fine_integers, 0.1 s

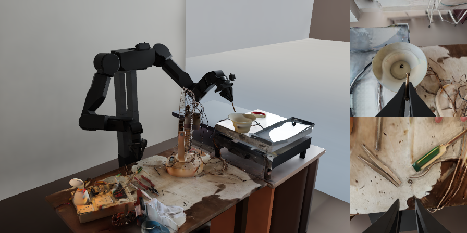R 341 -225 58, 20 0 -98, -15 -99 -3, 24. L 626 212 372, 74 -8 -67, -9 -100 2, 5. Camera 1717 -1164 904, -70 62 -34, 66 75 0
34090,-22501,5819,-31069,2329,-3112,2367,62604,21174,37172,28241,-1149,12518,454

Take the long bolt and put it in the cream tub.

35168,-23133,3453,-31297,2416,-2786,2426,67258,22448,35266,29123,68,11810,0
